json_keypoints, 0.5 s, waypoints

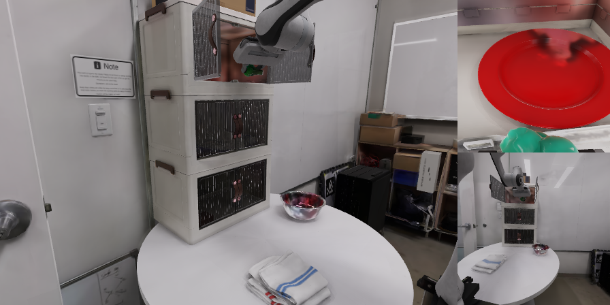R 696 -114 624, 70 -8 -70, -11 -99 1, 45. Camera 42 605 532, 71 -66 -23, -68 -73 -1
{"arm": {"points": [611.9, -104.1, 708.3, 700.0, -81.9, 623.5, 693.0, -146.3, 624.0]}}

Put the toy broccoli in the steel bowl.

{"arm": {"points": [546.2, -103.5, 699.5, 626.3, -76.7, 609.2, 624.2, -136.1, 609.2]}}
